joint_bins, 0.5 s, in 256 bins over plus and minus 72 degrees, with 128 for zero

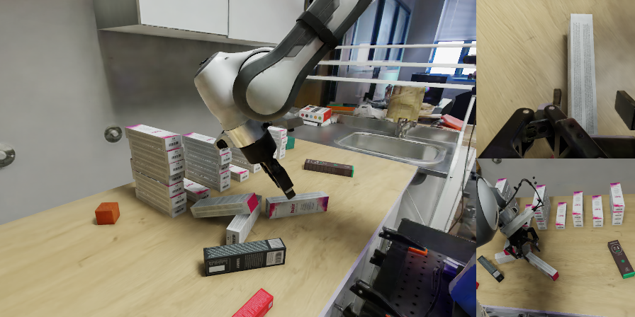R joints 9 13 10 -127 -23 109 -24, 418 65 73, -32 -45 -83, -83 56 1, 60. Camera 135 569 365, 62 -70 -35, -75 -66 2

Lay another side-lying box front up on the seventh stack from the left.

126 130 127 122 124 136 130 175
